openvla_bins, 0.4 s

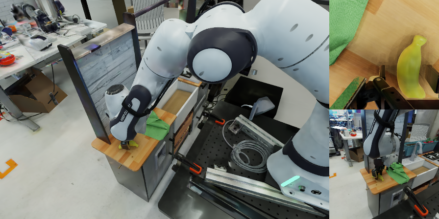R -179 166 886, 0 70 71, 3 71 -70, 57. Camera 762, 0 -70 -71

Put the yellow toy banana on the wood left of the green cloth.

132 90 87 129 128 128 254
